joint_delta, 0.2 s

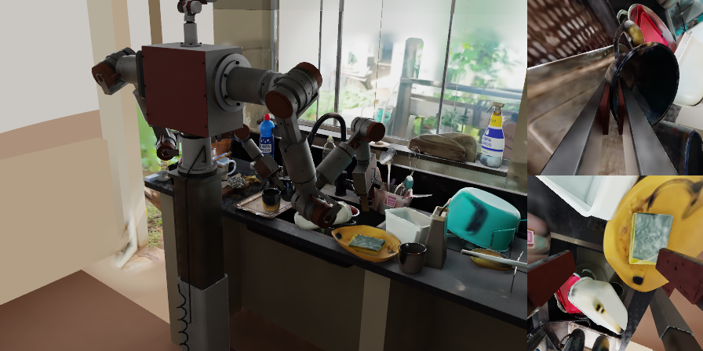R joints 113 -87 -70 -108 -6 118 53, 411 -454 164, 20 -9 -97, -96 -23 -18, 83. L joints -111 -92 137 -75 -39 56 -12, 532 23 64, 16 -65 -74, -47 -71 52, 5. Torso joints 393. Base. Camera -1127 -1173 867, 74 58 -34, 62 -79 0

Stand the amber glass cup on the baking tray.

R500500500500500500500501 L500498500509501494505527
